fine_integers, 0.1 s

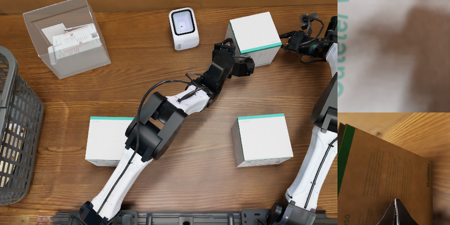R 578 -309 69, 50 78 -37, 22 -53 -82, 0. L 549 -150 64, 87 -37 -33, -37 -7 -92, 61. Camera 30 24 915, 33 3 -94, -1 -100 -4
57795,-30929,6946,-20135,825,-6840,0,54881,-15003,6410,-13981,16941,-13905,6076

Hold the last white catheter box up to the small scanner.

57706,-30415,6611,-20115,782,-6652,0,54673,-15217,5912,-13969,17134,-13884,6178
